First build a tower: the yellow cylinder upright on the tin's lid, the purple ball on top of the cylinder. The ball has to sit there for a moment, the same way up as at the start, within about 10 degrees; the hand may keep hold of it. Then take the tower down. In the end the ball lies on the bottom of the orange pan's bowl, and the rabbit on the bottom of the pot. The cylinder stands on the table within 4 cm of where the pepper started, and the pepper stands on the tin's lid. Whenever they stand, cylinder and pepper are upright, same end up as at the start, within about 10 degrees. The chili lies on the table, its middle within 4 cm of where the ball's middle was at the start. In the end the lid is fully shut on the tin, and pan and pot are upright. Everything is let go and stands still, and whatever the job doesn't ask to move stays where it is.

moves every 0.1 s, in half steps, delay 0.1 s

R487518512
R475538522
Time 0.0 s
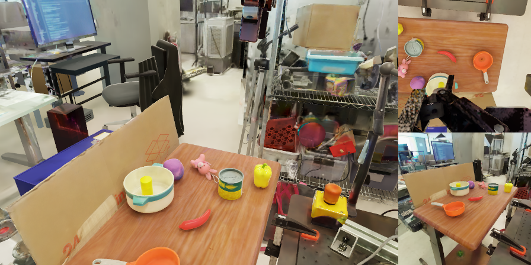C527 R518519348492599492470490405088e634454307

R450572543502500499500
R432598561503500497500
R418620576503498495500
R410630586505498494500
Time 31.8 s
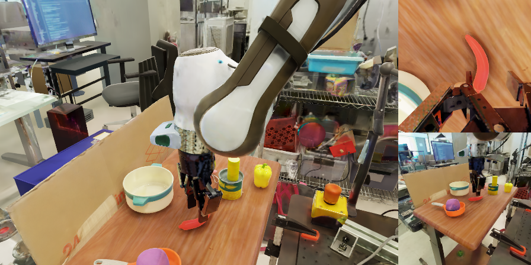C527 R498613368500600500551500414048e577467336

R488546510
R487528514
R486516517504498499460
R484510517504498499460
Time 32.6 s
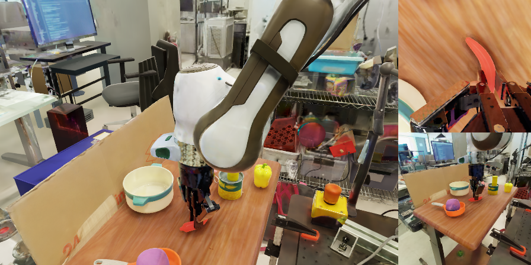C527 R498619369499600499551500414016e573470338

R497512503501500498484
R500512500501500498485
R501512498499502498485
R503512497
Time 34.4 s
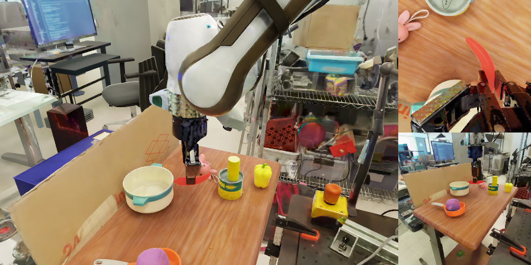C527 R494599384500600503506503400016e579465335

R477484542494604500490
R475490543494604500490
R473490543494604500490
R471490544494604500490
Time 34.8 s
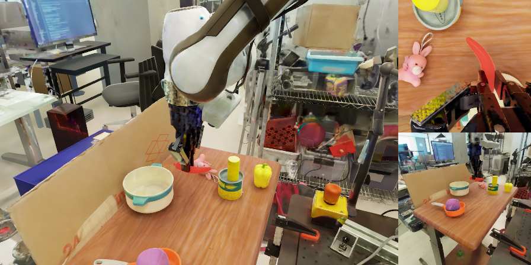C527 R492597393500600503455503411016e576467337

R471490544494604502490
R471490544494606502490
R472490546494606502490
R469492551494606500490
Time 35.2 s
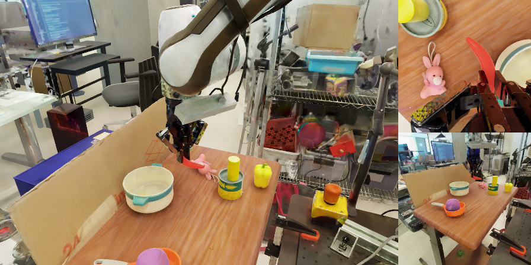C527 R490597401500600503416502445016e572471338

R467494553494604500490
R464504562494602502490
R459512568494602502490
R465530554492578502490
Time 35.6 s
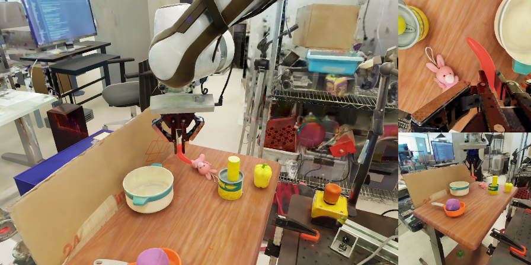C527 R486597411501600503400501495016e567476340

R469542538492554500490
R477534515492530500490
R484518501492518500490
R488500493492512502490
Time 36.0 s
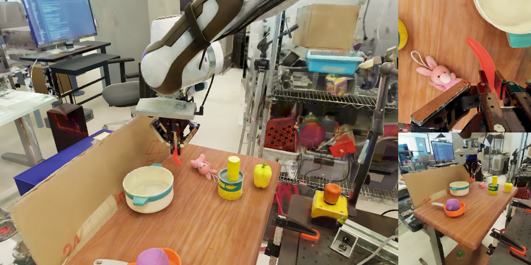C527 R484604418501600503402501520016e561483344

R491486490492508502490
R493482490492508502490
R495482489492506502490
R497486490494506502490
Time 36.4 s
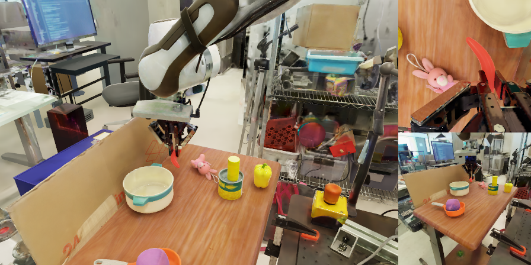C527 R482605419501600502403501522016e560485344

R500490492
R502494493
R505496494
R503496497
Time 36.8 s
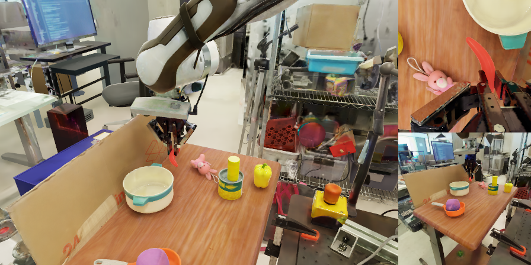C527 R482604418501600500403501524015e560485344

R503496497
R503498497
R503498497
R503500497
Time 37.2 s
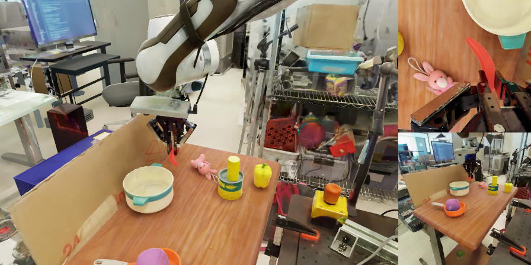C527 R482603418501600500403501525015e560485344

R505502496
R505502496
R503502497
hold
hold
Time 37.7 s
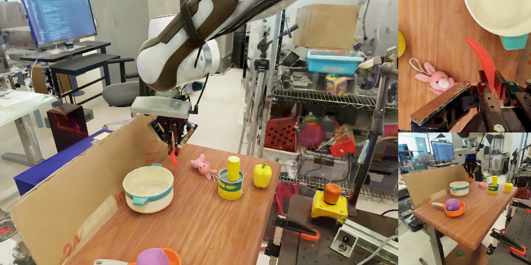C527 R482603417501600499403501525015e560484344

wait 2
R493518506
R490536509
R491558511
R489578512
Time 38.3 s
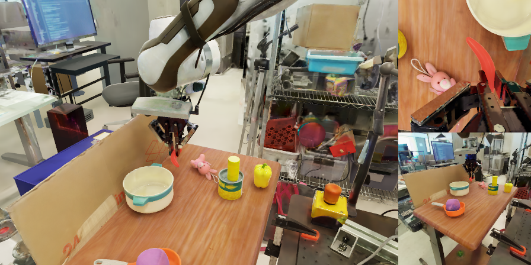C527 R483604417502600499403502525015e560485344

R487588512
R485590513
R483576513
R482560516
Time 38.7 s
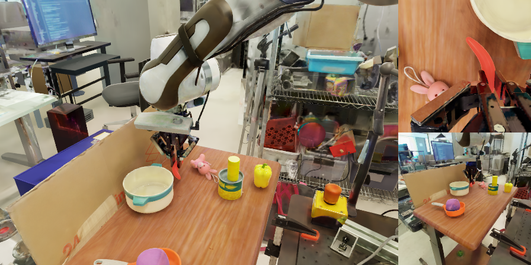C527 R483613417502600499403502525015e558488345

R480540516501496504527
R478524517501496504527
R478514517502496506526
R478512517502496506517
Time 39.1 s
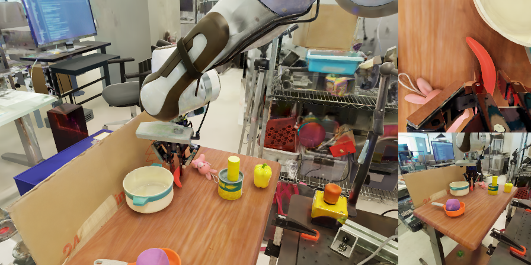C527 R484619416503600499403503526025e556491346

R480512516501496504507
R482512516
R484514515
R488512510
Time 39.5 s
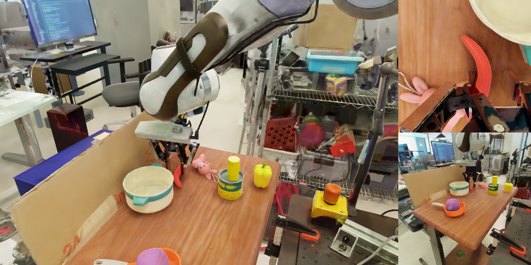C527 R483619417501600499403502525042e556492347

R491510507
R495504504
hold
R499496498
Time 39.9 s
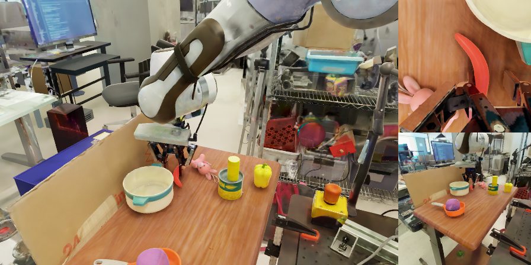C527 R481621419501600499403501524042e555494348

R509484493
R515472487
R518444489
R521418488500498500500
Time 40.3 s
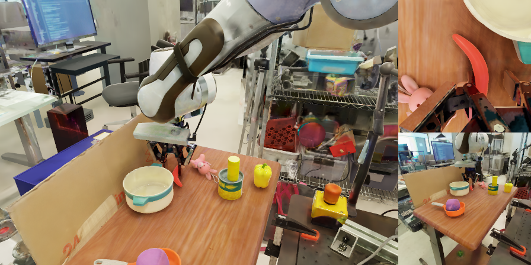C527 R480620419500600500403500524042e555494348

R550398492499474498500
R579390494499452496500
R605410495498428492522
R617436495498414492522
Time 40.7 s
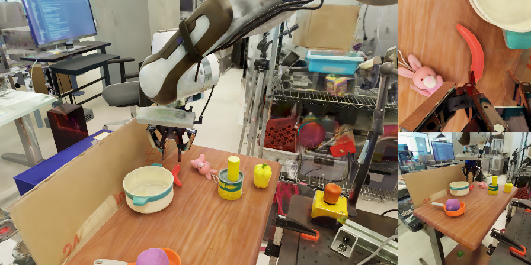C527 R481609421497600501400497509043e559488347

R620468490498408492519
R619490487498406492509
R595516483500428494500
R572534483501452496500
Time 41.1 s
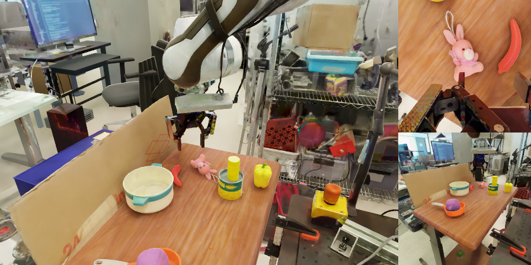C527 R495604424499600499406499465064e567480349

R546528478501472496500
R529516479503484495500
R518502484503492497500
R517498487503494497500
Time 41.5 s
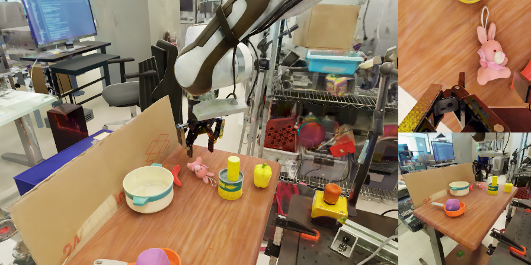C527 R501608423499600498412499452064e569479350

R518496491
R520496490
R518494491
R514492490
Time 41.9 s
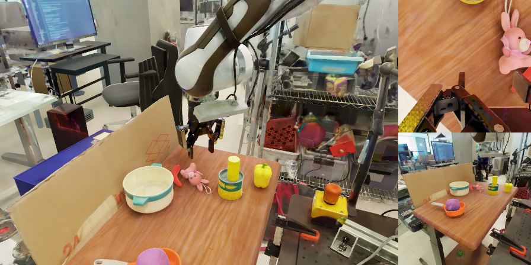C527 R501609423500600499413500450064e570479350

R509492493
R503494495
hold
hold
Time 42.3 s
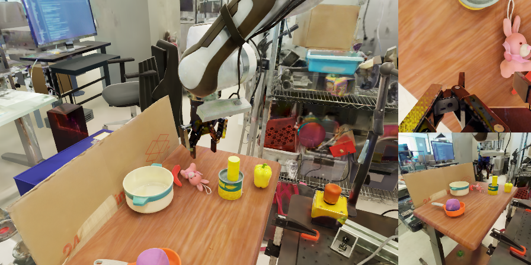C527 R503607422501600500414500449064e571477349

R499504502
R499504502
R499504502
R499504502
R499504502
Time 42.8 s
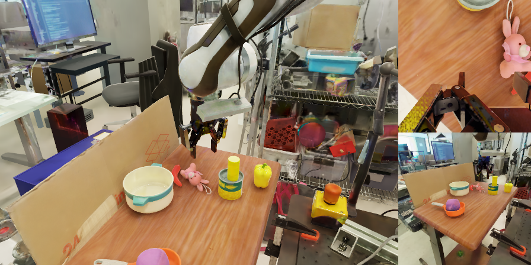C527 R503607422501600500414500450064e571477349

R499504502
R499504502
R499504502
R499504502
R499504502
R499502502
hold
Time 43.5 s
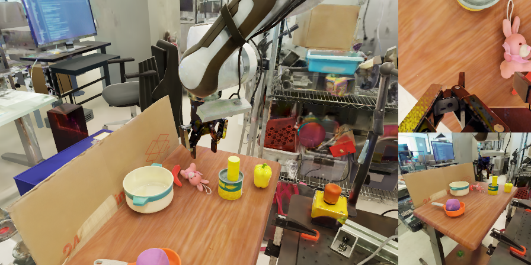C527 R503608422501600500413500450064e571477349

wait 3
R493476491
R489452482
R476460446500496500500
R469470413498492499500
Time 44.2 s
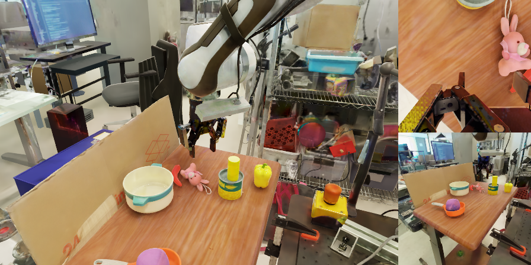C527 R501606422500600501414501450064e571477348

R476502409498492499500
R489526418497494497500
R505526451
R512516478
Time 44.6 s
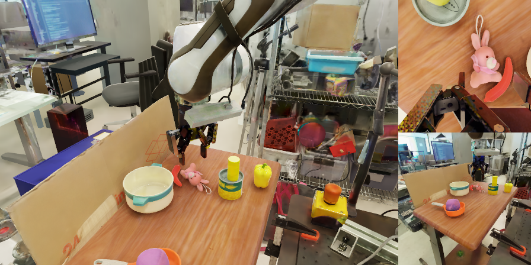C527 R496606411501600500416501446064e570475344

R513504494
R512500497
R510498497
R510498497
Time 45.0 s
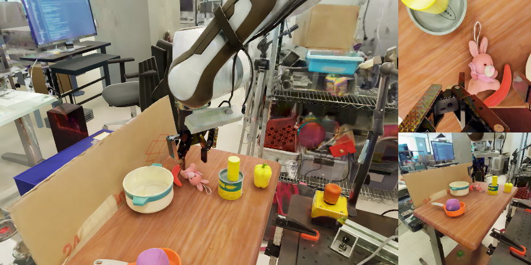C527 R496608409501600500416501446064e569475344

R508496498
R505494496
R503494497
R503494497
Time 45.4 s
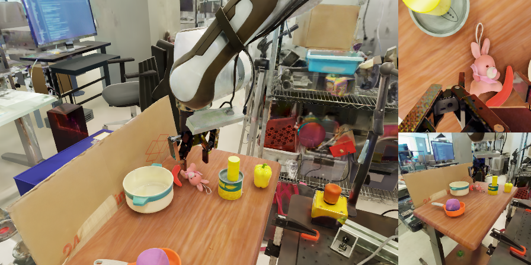C527 R497609409501600500416501446064e570475344

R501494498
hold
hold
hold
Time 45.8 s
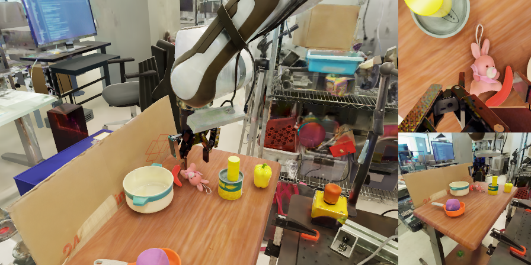C527 R497608409501600500416501446064e570475344

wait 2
R496518501500474500500
R495534504500446500500
R491548505498440501500
R490562507498444501500
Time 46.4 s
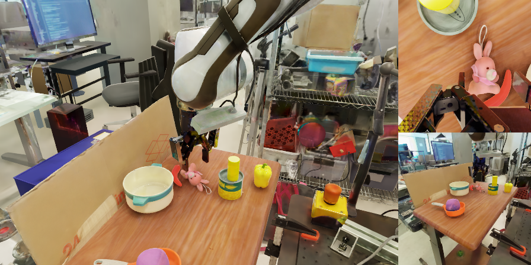C527 R497609408501600501424501435064e570475344

R490566509498462501500
R488566510499478502500
R486548510499488502460
R484532511499494502460
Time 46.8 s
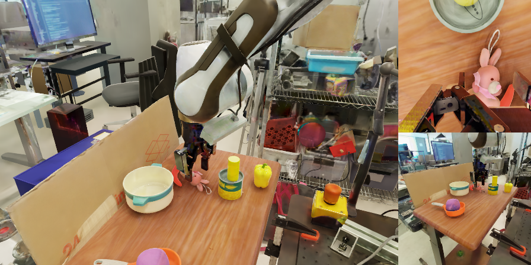C527 R498616408502600500437501423063e569478347

R482516511499496502460
R481510512499496502460
R481508512499496502460
R482510511499496502470
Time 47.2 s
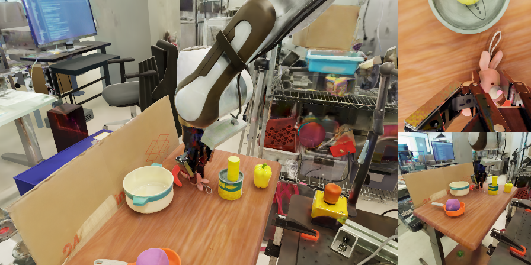C527 R498618408501600500437501422026e568479348

R486510510498498501479
R491510507500498500479
R494508502500500500479
R498506499
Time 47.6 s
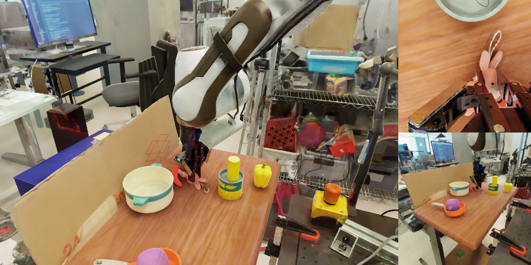C527 R496619410501600501439501421022e567480349

R501502496
R501502496
R503502495
R508490491
R515478485
R513454486
R513432486
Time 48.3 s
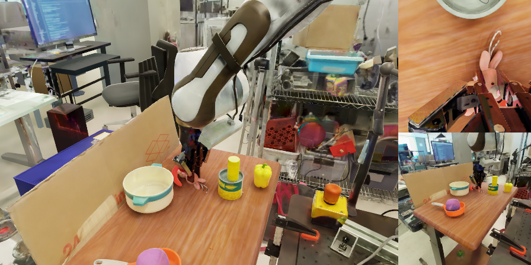C527 R496619410500600501439501421022e567480349

R502394477
R491366469
R458362450
R432372436
